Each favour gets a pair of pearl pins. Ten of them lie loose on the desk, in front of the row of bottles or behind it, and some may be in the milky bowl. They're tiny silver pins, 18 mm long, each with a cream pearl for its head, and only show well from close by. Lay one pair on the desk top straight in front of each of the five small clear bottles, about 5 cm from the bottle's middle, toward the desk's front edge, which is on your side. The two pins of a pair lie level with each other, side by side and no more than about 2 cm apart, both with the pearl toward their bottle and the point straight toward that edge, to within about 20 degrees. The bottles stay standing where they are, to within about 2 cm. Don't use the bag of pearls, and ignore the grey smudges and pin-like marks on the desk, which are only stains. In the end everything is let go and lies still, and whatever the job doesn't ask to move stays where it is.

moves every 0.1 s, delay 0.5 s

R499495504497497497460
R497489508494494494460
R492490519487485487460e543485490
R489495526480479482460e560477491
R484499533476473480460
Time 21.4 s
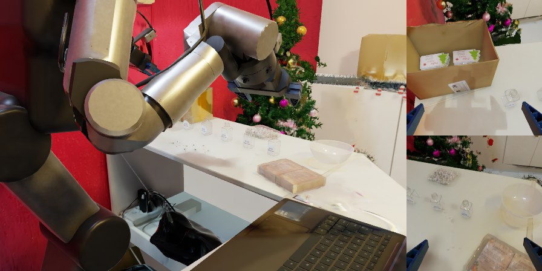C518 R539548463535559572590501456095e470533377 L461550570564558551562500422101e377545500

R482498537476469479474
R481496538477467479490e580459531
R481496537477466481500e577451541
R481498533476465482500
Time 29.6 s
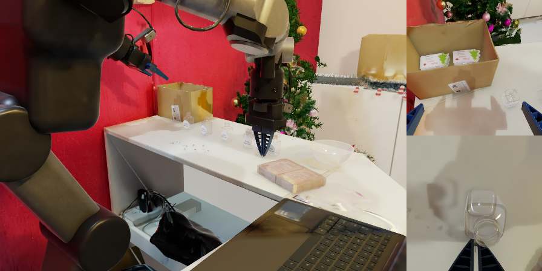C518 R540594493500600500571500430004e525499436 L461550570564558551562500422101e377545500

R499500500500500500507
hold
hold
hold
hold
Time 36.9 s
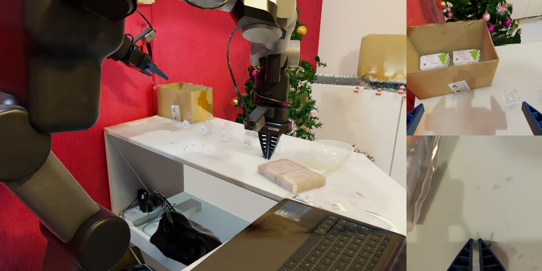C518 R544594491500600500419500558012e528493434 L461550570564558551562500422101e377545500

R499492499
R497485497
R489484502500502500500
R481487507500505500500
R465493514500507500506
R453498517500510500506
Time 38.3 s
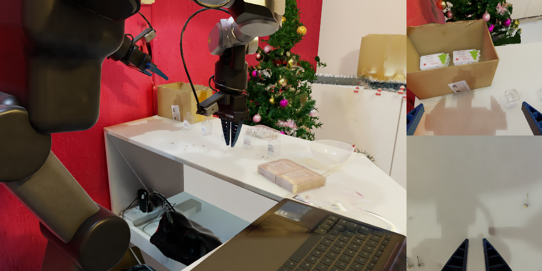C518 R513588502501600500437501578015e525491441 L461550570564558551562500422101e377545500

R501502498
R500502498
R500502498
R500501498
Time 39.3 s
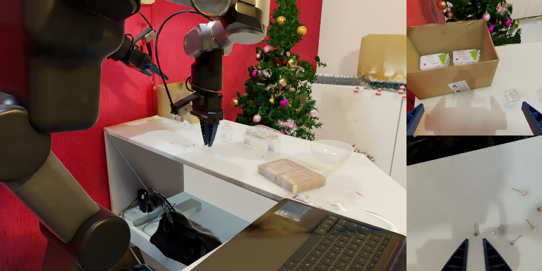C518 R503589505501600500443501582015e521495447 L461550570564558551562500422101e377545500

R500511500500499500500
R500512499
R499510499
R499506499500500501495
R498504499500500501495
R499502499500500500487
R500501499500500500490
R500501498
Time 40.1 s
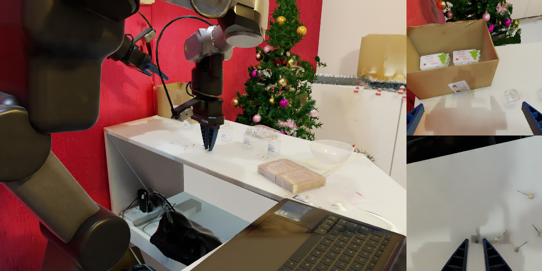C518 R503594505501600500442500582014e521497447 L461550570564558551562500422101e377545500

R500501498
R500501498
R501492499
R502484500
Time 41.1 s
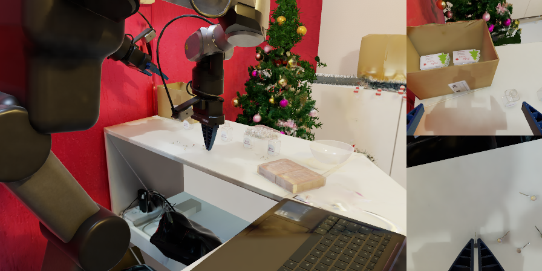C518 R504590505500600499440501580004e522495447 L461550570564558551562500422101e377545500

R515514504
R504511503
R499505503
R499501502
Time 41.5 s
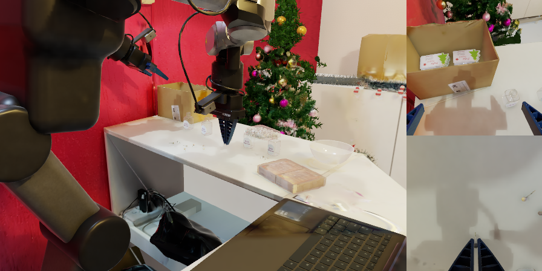C518 R522590508500600500429501571004e522494447 L461550570564558551562500422101e377545500

R500499502
R499499502
R499499502
R499499502
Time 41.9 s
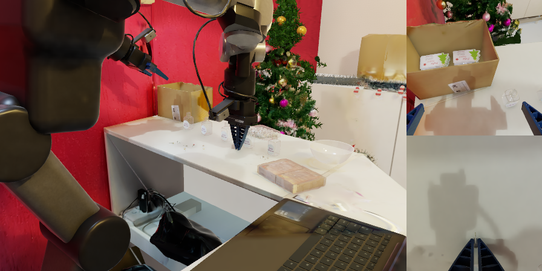C518 R525594508500600500429500570004e521496448 L461550570564558551562500422101e377545500

hold
hold
hold
R500499501500500500514
R500499501500500500507
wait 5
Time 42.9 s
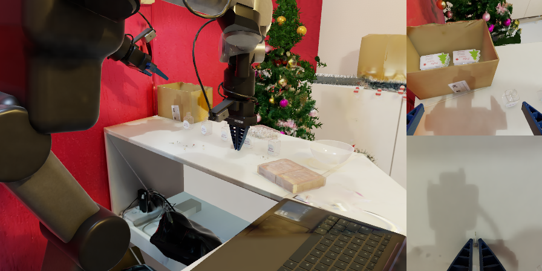C518 R524594509500600500429500570012e520496448 L461550570564558551562500422101e377545500

R500492500
R500485500
R499484501500507499500
R496487502500513500500
R480493506500528500506
R467497510500542500506
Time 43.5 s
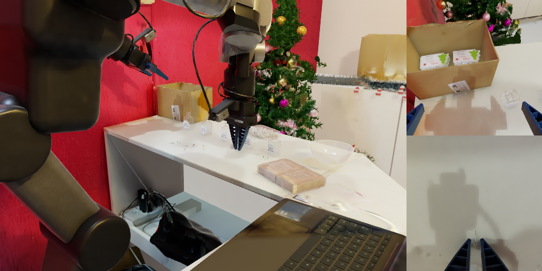C518 R524592509500600500429500570010e521495448 L461550570564558551562500422101e377545500

R448500514501544500500
R442500516501544500500
R452504513500533500500
R466507509500521500500
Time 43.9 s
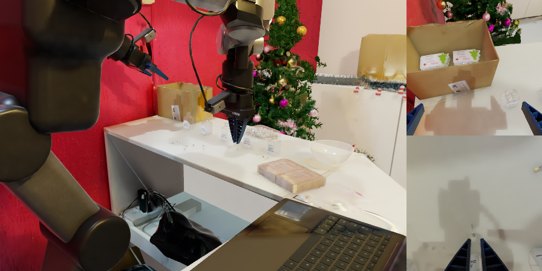C518 R522588510500600499448501586011e521493449 L461550570564558551562500422101e377545500

R485505504500509500500
R497503499
R501502498
R501502498
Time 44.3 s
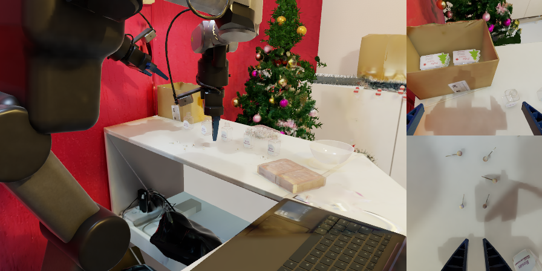C518 R501588516500600500508500600015e516495455 L461550570564558551562500422101e377545500

R501502499
R501501499
hold
hold
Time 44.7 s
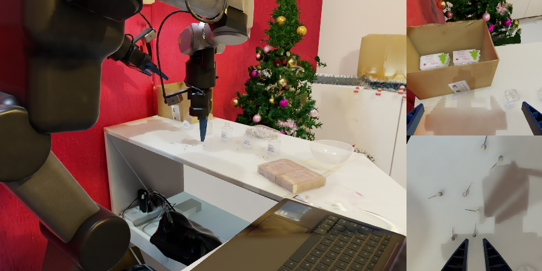C518 R499589516500600500513500599015e514496457 L461550570564558551562500422101e377545500

hold
R500506499500501500500
R500511499500502500500
R500512499
R499510500
R499506500500500500495
R499504499499500500495
R500502499500500500487
R499501499500500500490
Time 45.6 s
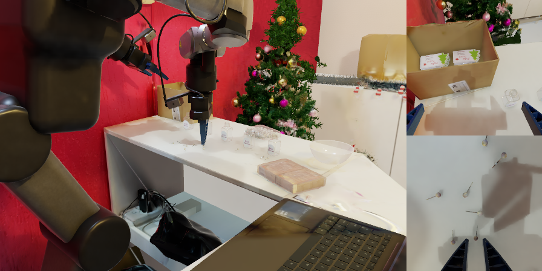C518 R499592516500600500515500599015e514497457 L461550570564558551562500422101e377545500

R499501498e500497502
hold
hold
R500492499
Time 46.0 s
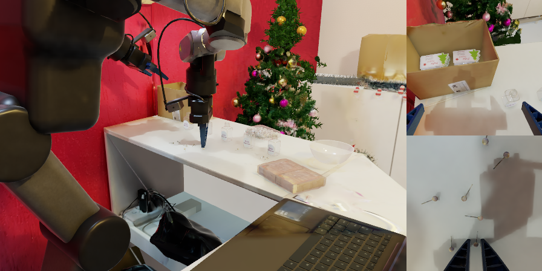C518 R499594516500600500515500599004e513498458 L461550570564558551562500422101e377545500

R501484499499499500498
R514481499500489499498
R525483496499480498498
R546490488497467497498
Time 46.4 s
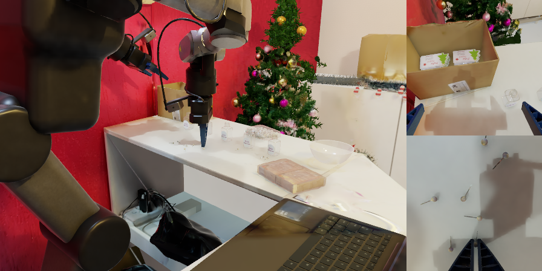C518 R499594516500600500515500599004e513497457 L461550570564558551562500422101e377545500

R559495483496455496498
R559499482494452496498
R549500485493451497498
R529506492494462498498
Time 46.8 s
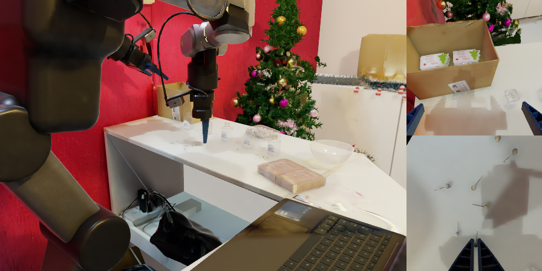C518 R504589514501600498499502600004e516494455 L461550570564558551562500422101e377545500

R515512497496473498498
R503513501498486499498
R501510501499496500498
R500505502
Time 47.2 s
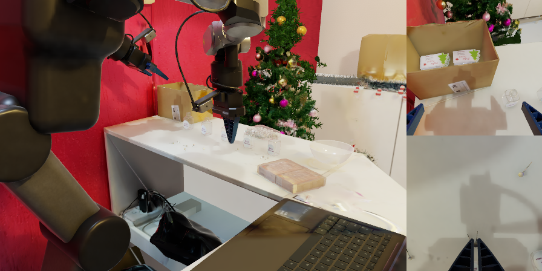C518 R525589506509599493431512572004e519492452 L461550570564558551562500422101e377545500

R500501502
R500499502
R500499502
R500499502
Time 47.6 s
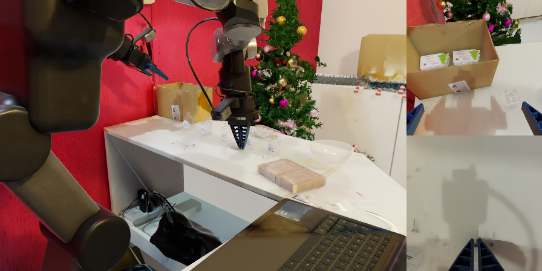C518 R528593506512599491420515558004e519493452 L461550570564558551562500422101e377545500

R500499502
R501499502
hold
hold
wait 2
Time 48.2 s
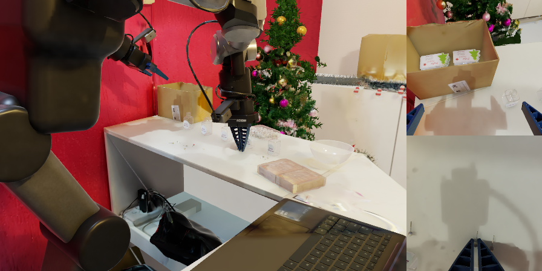C518 R527594506511599491420514558004e518494453 L461550570564558551562500422101e377545500

R500500500500500500514
R500500500500500500507
hold
hold
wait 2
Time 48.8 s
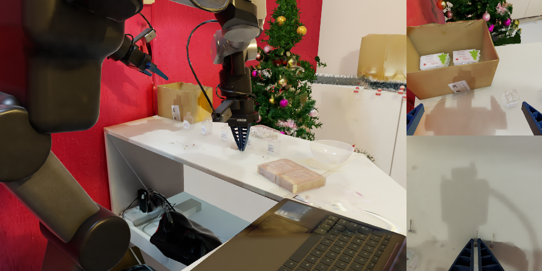C518 R528593506512599491420514558006e518494453 L461550570564558551562500422101e377545500

hold
R499492500
R498484501
R489484502500494501500
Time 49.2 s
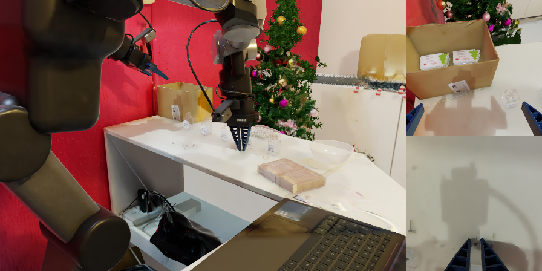C518 R528593506512599491420514558010e519493453 L461550570564558551562500422101e377545500

R480487503501488503500
R463493502501479505506
R452497503501473505506
R441499504501468506500
R438500503501467506500
R443500503501469505500
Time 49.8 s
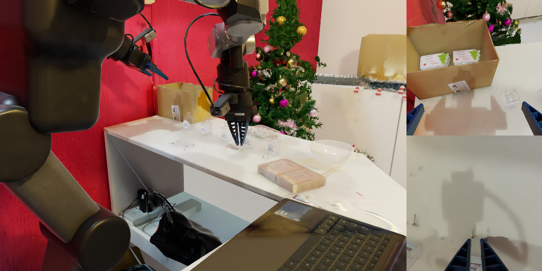C518 R523588507510599492415513550010e520491452 L461550570564558551562500422101e377545500

R449500502502472504500
R465503502502480503500
R478507501501487502500
R491506500500495500500
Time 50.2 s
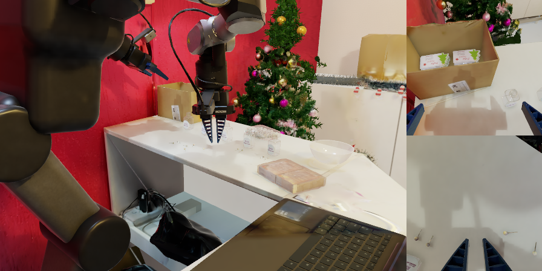C518 R501588508504600497401505510015e519490453 L461550570564558551562500422101e377545500

R497503499
hold
hold
hold
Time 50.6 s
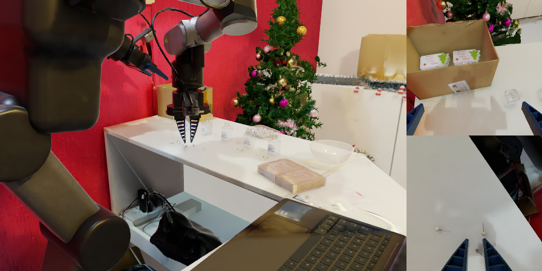C518 R486589510500600500402500480015e516491456 L461550570564558551562500422101e377545500

R500506499500502500500
R500511500500505500500
R499512499500503501500
R499510500
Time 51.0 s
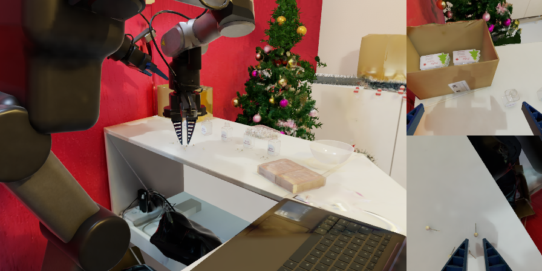C518 R485589510501600500402501479015e516492457 L461550570564558551562500422101e377545500

R499507499500500500495
R499504499500500500495
R499502499500500500487
R499501499500500500490
hold
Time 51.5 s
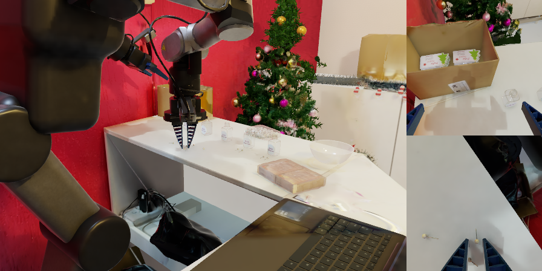C518 R485594509500600500402500483014e515494457 L461550570564558551562500422101e377545500

hold
hold
R501492500
R501484501
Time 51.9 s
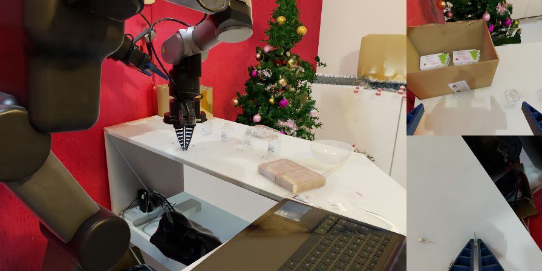C518 R485594509500600500401500483004e515495457 L461550570564558551562500422101e377545500

R511481510501509501498
R520483517503518502498
R538490527503531504498
R547495534504540506498
R546499532503545506498
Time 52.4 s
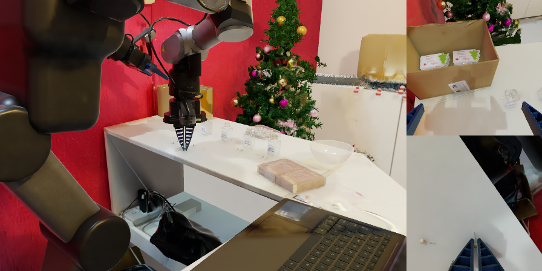C518 R485592509501600499402500483004e515494457 L461550570564558551562500422101e377545500

R536500525502545507498
R519507516502534507498
R508513508501524505498e495517498
R499514502500512503498e495515499
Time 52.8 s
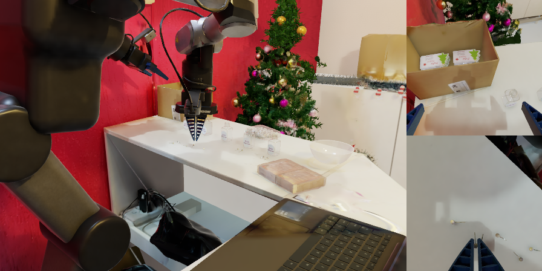C518 R499588518496600504403495523004e517493456 L461550570564558551562500422101e377545500

R497510502501504502498
R498504502
hold
hold
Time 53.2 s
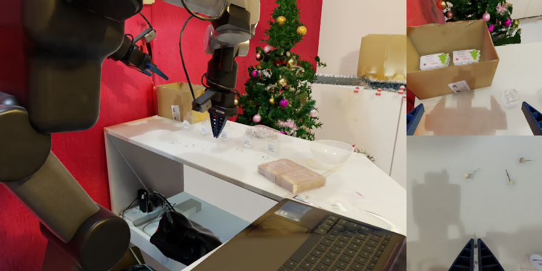C518 R510591524492599509427488567004e515496456 L461550570564558551562500422101e377545500

hold
hold
R500499501500500500514
R500499501500500500507
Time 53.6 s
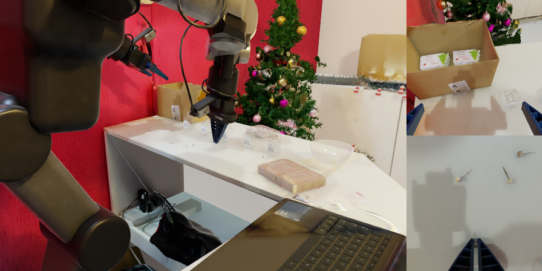C518 R509594524491599510430487570004e514499455 L461550570564558551562500422101e377545500

hold
hold
hold
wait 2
R500493500
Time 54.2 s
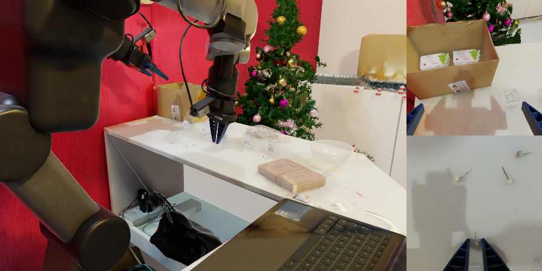C518 R509594524491599510430486570010e514499455 L461550570564558551562500422101e377545500

R500485499
R491484496499492498500
R482488493498485495500
R468494489496476493506
R461498486495471492506
R467504489496476494500
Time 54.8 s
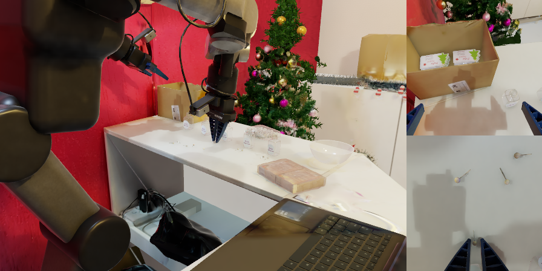C518 R508591524491599510430487570010e515498456 L461550570564558551562500422101e377545500

R479508493497484496500
R492506496498493498500
R496502498
R501501499
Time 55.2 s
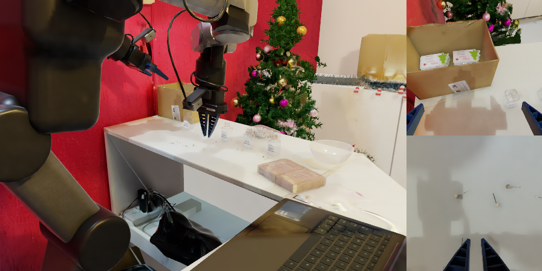C518 R497587521497600503411496546015e514495457 L461550570564558551562500422101e377545500

hold
R501501499
hold
R501506499
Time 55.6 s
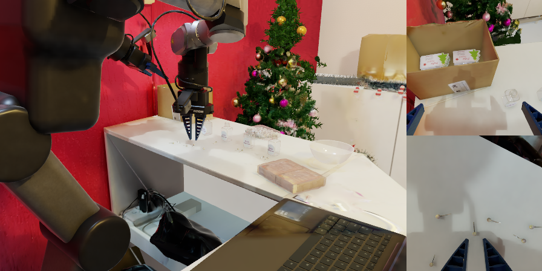C518 R492589519500600500406500533015e512495460 L461550570564558551562500422101e377545500

R500511499
R500513498
R499511499
R500507499500500500495
R499505498500500500495
R500503498500500500487
R500501499500500500490
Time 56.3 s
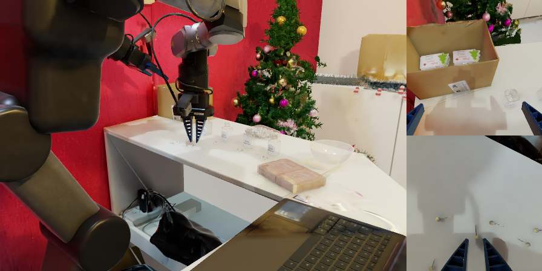C518 R492592519500600500406500533015e511496460 L461550570564558551562500422101e377545500

hold
hold
hold
R501492500
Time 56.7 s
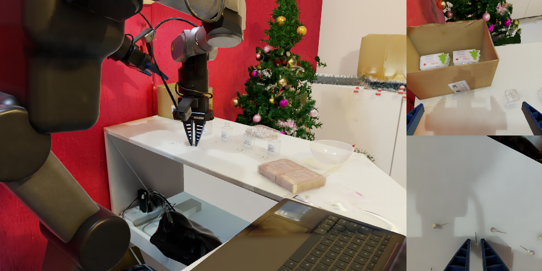C518 R491594519500600500406500533004e511497460 L461550570564558551562500422101e377545500

R501484501
R510481505502507502498
R519484507504513503498
R534492507505521505498
R541498508505527508498
R539507507504525507498
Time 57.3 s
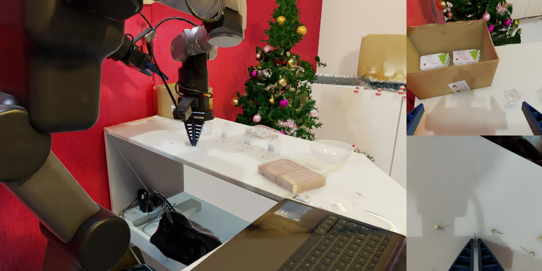C518 R492591518500600500406500535004e513496459 L461550570564558551562500422101e377545500

R529513506503519506498
R513514502501509504498
R505511501500503501498
R498505502
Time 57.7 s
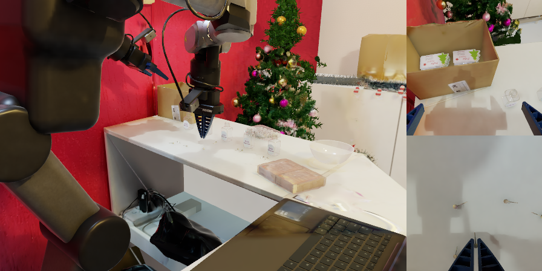C518 R504588520494600506418492557004e516495455 L461550570564558551562500422101e377545500

R499501502
hold
hold
hold
